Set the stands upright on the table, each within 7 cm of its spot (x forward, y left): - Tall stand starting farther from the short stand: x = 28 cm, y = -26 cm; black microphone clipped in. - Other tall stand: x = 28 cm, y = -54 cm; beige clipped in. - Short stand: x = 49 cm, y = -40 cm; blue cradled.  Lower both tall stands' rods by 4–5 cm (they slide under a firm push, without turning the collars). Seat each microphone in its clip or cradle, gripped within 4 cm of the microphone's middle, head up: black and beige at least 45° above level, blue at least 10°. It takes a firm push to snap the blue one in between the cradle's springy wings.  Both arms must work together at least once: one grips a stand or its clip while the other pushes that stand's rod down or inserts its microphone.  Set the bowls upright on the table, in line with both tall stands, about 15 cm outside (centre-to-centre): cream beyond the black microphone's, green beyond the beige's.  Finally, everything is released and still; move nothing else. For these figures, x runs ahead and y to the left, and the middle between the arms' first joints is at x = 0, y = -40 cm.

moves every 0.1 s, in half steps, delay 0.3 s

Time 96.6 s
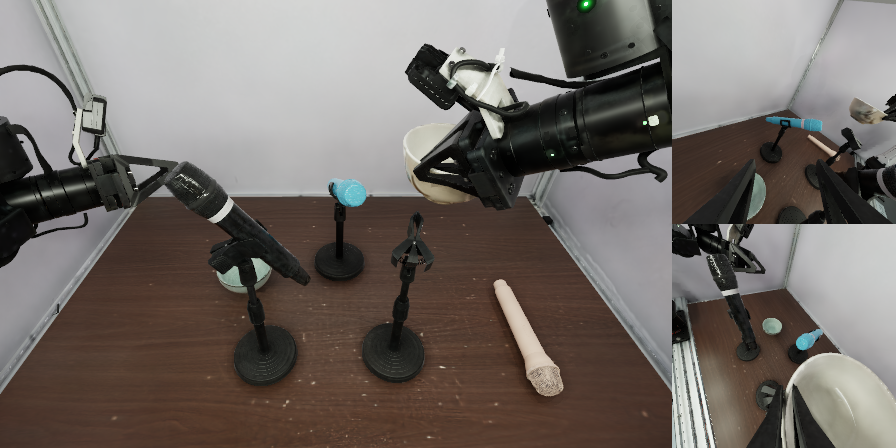C539 R522546333433556550548481586011 L440563365580507560557461428063

R405536425495502493490
R402536429498502494490
R401538431499502498490
R396536435501502502490
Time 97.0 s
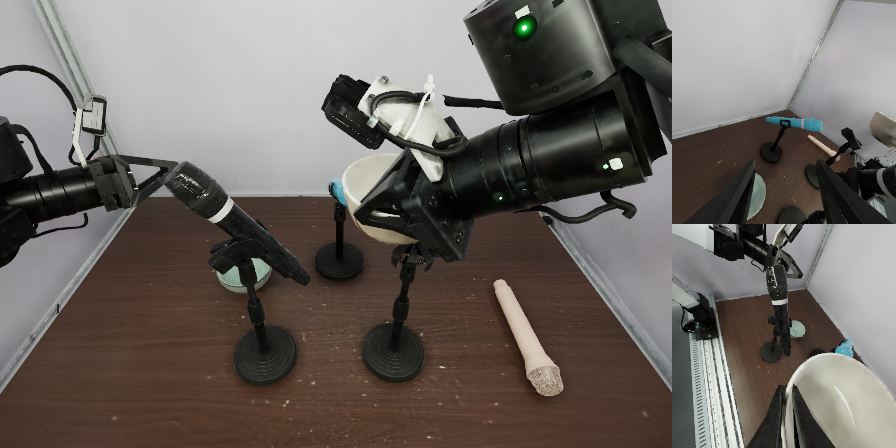C539 R504550317432561541539483591011 L440563365580507560557461428063

R393542440501502504490
R388540444502502506490
R386544454503502507490
R383548459502500510490
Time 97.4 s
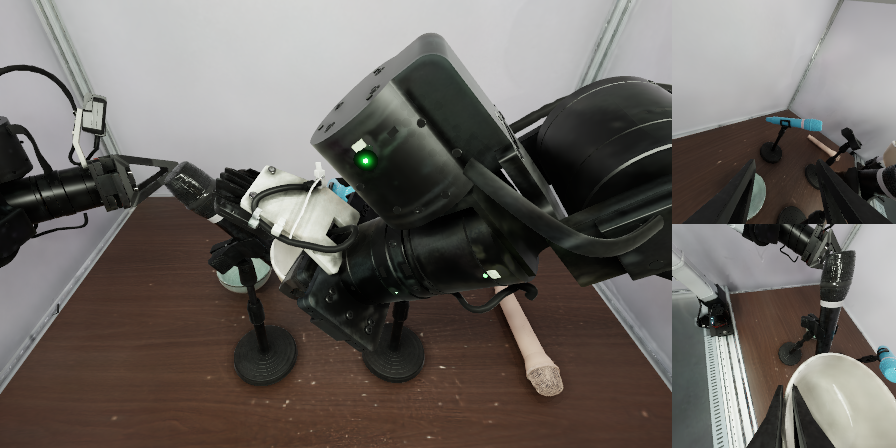C539 R487561303434566535532483593011 L440563365580507560557461428063

R385558474502500510490
R385560485502498510490
R384562504504498511490
R385564514502496512490
